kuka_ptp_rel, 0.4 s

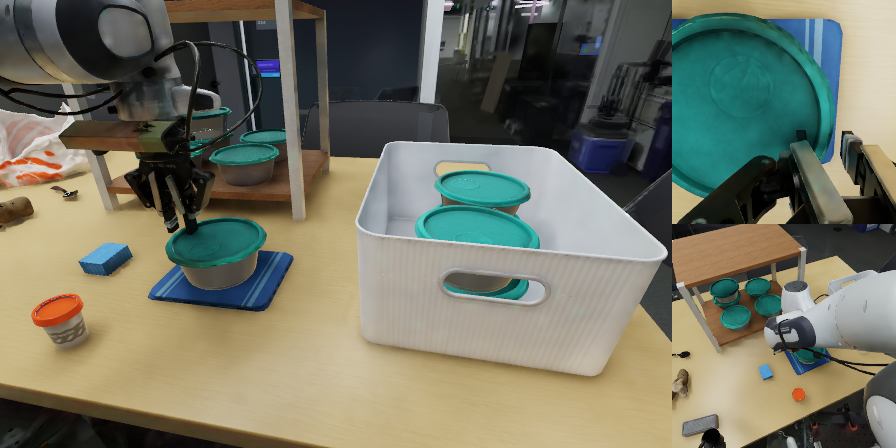R joints 15 -2 9 -142 -1 141 -1, 434 189 80, 1 0 -100, -43 90 0, 30. Camera 174 -316 338, 71 54 -46, 59 -80 -2

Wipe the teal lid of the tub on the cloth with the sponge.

PTP_REL {A1 3.87, A2 -3.02, A3 5.35, A4 -0.59, A5 1.74, A6 -2.15, A7 7.33}
GRIP(70.3)
